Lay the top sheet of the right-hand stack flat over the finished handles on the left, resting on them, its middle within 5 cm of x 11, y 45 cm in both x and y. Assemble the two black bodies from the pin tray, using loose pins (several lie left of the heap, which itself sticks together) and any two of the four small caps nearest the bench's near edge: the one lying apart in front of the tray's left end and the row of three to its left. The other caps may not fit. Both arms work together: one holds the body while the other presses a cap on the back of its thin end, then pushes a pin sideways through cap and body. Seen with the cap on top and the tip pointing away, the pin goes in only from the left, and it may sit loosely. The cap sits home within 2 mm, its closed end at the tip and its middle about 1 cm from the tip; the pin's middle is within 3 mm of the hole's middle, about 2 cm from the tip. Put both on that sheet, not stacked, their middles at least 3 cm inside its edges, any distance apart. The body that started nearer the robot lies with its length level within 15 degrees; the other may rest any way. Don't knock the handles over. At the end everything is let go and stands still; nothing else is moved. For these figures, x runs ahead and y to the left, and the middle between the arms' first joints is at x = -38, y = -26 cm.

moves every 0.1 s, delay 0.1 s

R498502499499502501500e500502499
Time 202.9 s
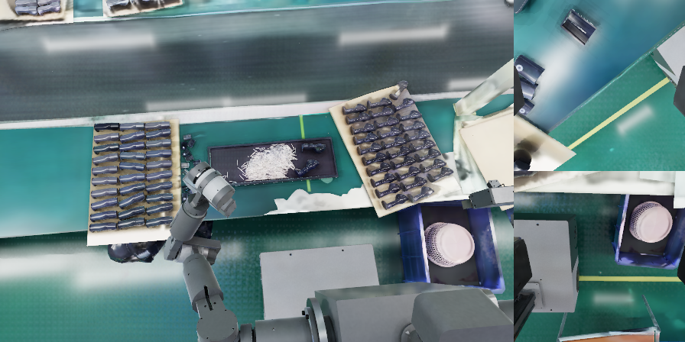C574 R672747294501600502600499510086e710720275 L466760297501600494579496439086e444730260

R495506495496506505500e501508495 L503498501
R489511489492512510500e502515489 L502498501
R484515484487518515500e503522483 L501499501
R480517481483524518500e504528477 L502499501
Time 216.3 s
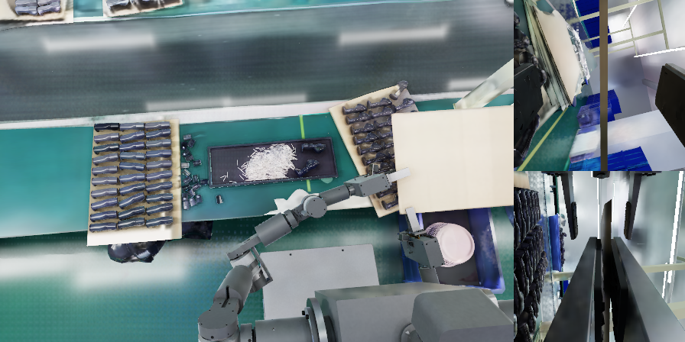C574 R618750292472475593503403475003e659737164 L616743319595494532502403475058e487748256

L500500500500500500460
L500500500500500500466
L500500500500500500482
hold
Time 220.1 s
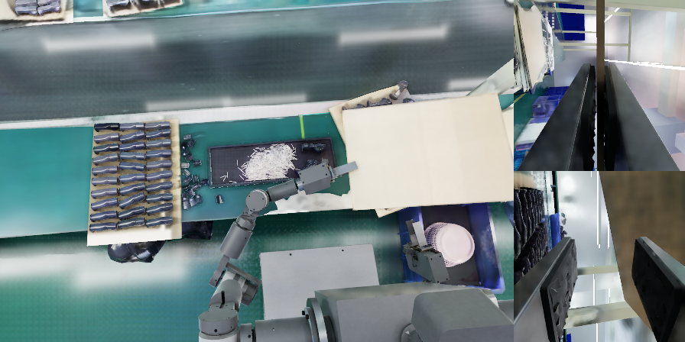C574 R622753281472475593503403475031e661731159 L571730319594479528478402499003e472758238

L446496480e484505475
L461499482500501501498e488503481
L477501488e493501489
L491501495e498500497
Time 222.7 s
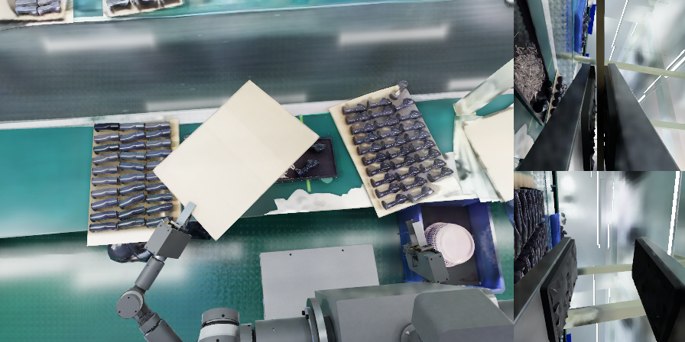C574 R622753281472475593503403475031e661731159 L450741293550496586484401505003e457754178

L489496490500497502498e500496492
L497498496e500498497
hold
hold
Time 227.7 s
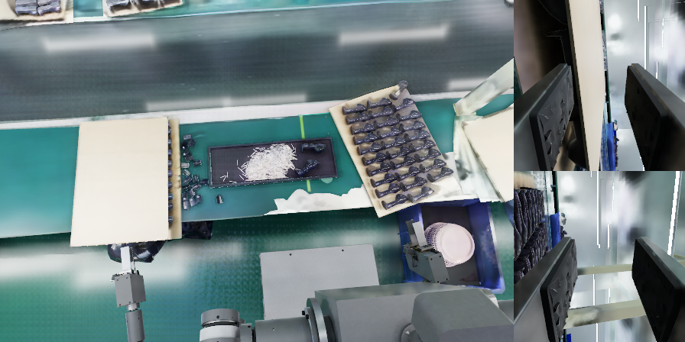C574 R622753281472475593503403475031e661731159 L395763262479506598509401508028e478758182

L495485497485514509500e455484477
L497485497483516509500e451478477
L498487497481517509500e447473479
L500488497479518510500e445467483
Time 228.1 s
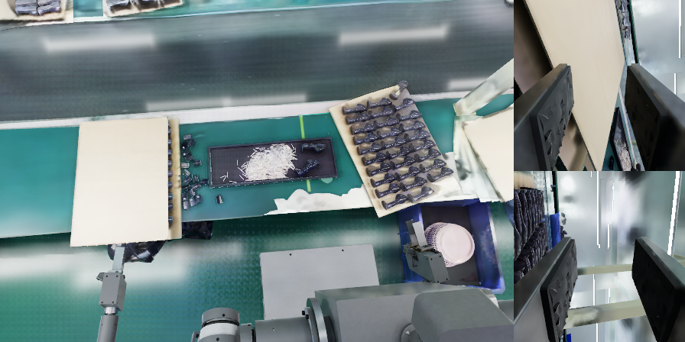C574 R622753281472475593503403475031e661731159 L394757261499527596525407526028e458750173

L503489498476519510500e445461488
L504491498474518509500e445456495
L505493497473518509500e447453502
L506494497472518510500e450450509
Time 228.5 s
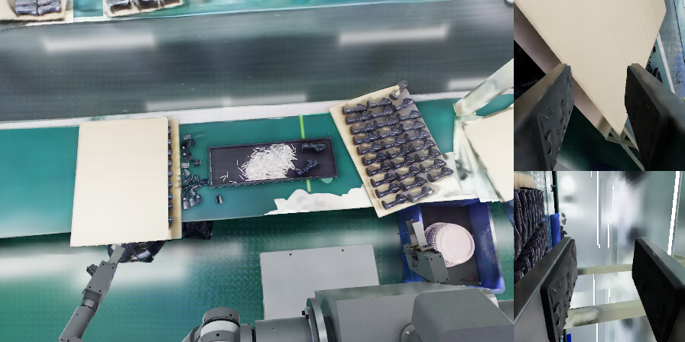C574 R622753281472475593503403475031e661731159 L395753260517560578547425547028e435733170

L507495497471518510500e454448517
L507497497471517510500e458449526
L508497498471516511500e465452533
L508497499471515512500e470455540
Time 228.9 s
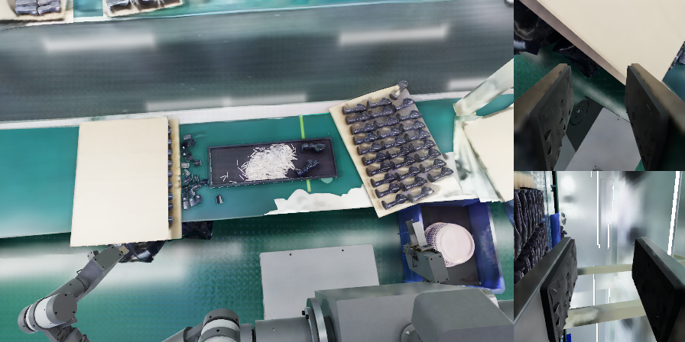C574 R622753281472475593503403475031e661731159 L398752258521589541569457558028e417712178

L509497500473515512500e476460545
L510497501474514512500e483466548
L510497502475513512500e488471551
L510497503477513512500e494477551
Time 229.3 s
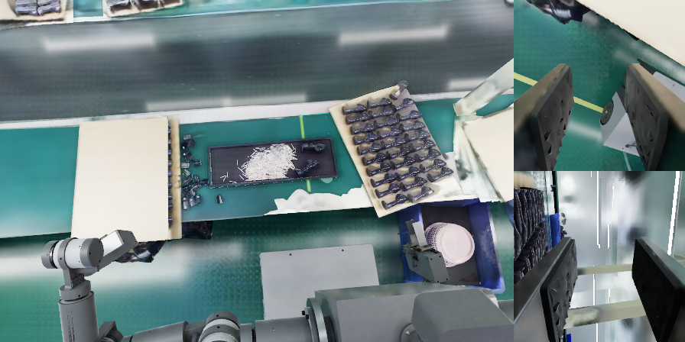C574 R622753281472475593503403475031e661731159 L402750258508600500585494552028e407696197

L511498504480512512500e498483549
L511498505482511511500e502488546
L511499506484511510500e505492543
L511500506487510509500e506496537
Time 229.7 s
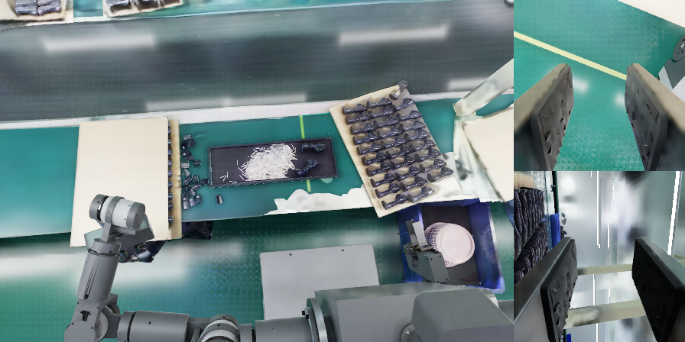C574 R622753281472475593503403475031e661731159 L406749260488595471591522534028e407689217

L510500506490508507500e507498531
L508500505492506506500e507500524
L506500503494505504500e505500518
L504500502497503502500e503500510
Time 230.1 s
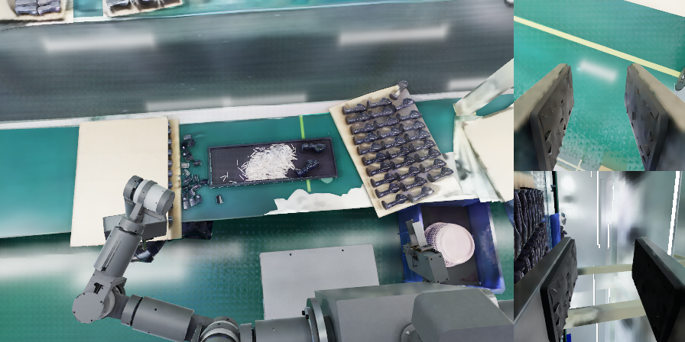C574 R622753281472475593503403475031e661731159 L410749262475588460591535521028e410688229

Le501500504
hold
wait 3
L501501504500501500500e501500503
L506504515501505498500e504499510
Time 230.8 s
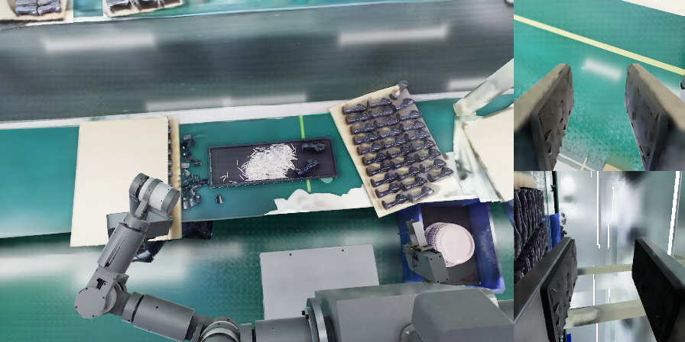C574 R622753281472475593503403475031e661731159 L411749263473587459591537518028e411688232

L514507530502510497500e507497519
L522509544504515496500e512496528
L531511556505519494500e517495535
L541514566506523493500e524495541
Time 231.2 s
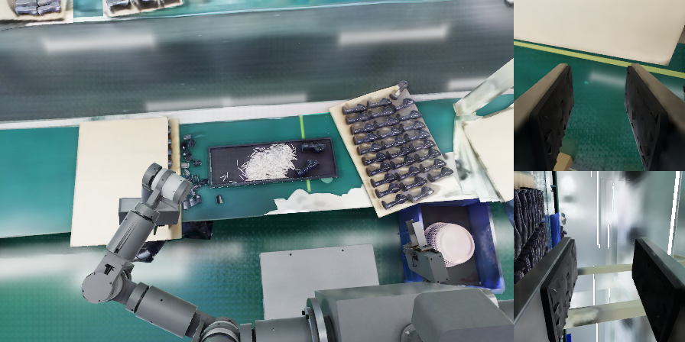C574 R622753281472475593503403475031e661731159 L418752277472590468595531504028e415687241

L552515572506526493500e530495545
L563515575507530493500e537495546
L573515576508532493500e543496545
L584515574508534494500e550497543
